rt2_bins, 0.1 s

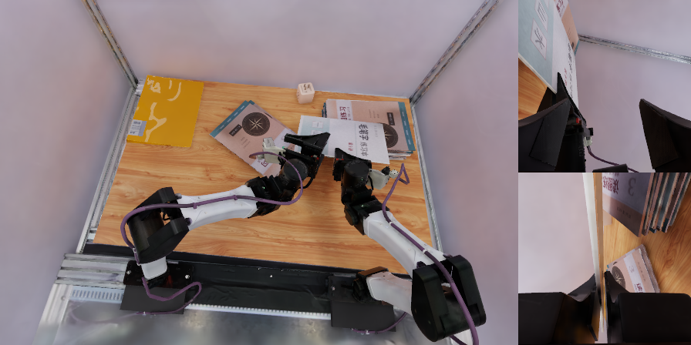R 386 -217 166, 92 -16 -36, -37 -5 -93, 5. L 351 -138 253, 91 -38 -18, 21 4 98, 79. Camera -42 17 921, 41 1 -91, 7 -100 2

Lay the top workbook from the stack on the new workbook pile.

0 128 128 127 128 128 129 255 128 128 128 128 128 128 13
